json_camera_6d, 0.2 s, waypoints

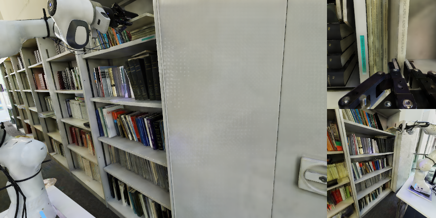R -169 -435 797, 62 -24 75, -9 -97 -24, 13. Camera 621, -9 -97 -22
{"arm": {"position": [-0.169, -0.435, 0.797], "rotation": [-0.779, -0.077, 0.622, -0.093, -0.967, -0.237], "gripper": 0.013}}

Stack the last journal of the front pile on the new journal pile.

{"arm": {"position": [-0.142, -0.446, 0.826], "rotation": [-0.778, -0.071, 0.624, -0.099, -0.967, -0.234], "gripper": 0.000}}
